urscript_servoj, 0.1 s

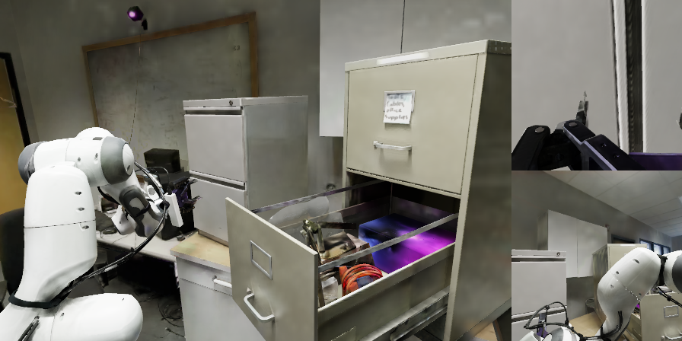R joints 43 18 -4 -117 -123 106 60, 670 301 323, 95 -26 19, 21 5 -98, 74. Camera -190 -546 674, 81 53 -23, 54 -84 -4
servoj([0.7584, 0.3099, -0.0697, -2.0430, -2.1430, 1.8580, 1.0420])
rq_move(28)

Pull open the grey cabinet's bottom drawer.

servoj([0.7592, 0.5361, -0.1326, -1.8542, -2.3663, 1.6490, 1.1098])
rq_move(8)
